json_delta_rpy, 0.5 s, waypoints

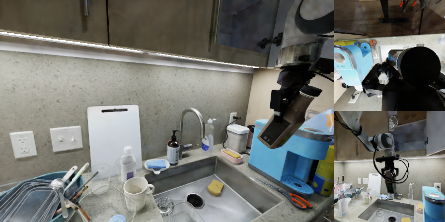R 485 -93 384, 0 -3 -100, 5 100 -3, 63. Camera 266 429 488, 89 -41 -21, -41 -91 4

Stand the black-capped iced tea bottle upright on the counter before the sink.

{"arm": {"position": {"x": -37.0, "y": 25.4, "z": -220.2}, "rotation": {"roll": 2.2, "pitch": 23.6, "yaw": 2.9}, "grip": 0.26}}
